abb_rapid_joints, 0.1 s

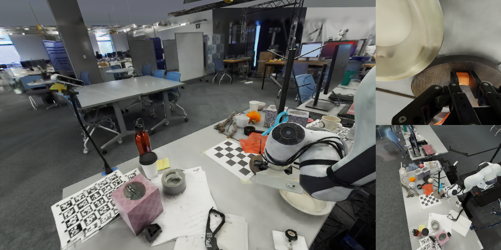R joints 35 50 -37 -120 -19 171 93, 608 -87 33, 21 -46 -86, 89 45 -2, 21. Camera 428 477 542, 71 -54 -45, -63 -77 -7
MoveAbsJ [34.5,50.0,-36.9,-119.8,-19.1,170.9,92.7], vmax, fine, tool0;
g_MoveTo 21.1;

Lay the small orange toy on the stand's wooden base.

MoveAbsJ [33.8,49.3,-36.5,-120.2,-18.8,172.1,92.8], vmax, fine, tool0;
g_MoveTo 3.8;
